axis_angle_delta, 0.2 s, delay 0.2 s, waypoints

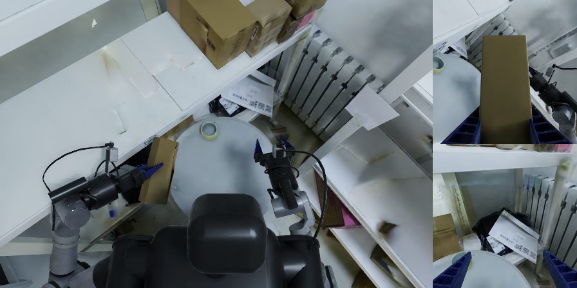R 441 -209 387, 96 17 -24, 17 -98 1, 90. L 300 194 539, 58 -74 -34, -34 -60 72, 49. Camera 48 -12 1430, 34 1 -94, 0 -100 -1

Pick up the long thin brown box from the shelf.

right position: 0.0 0.0 0.0; gripper: 9.0
left position: 0.3 -4.1 -3.4; rotation: 0.31 0.38 -0.87 5.6; gripper: 0.8
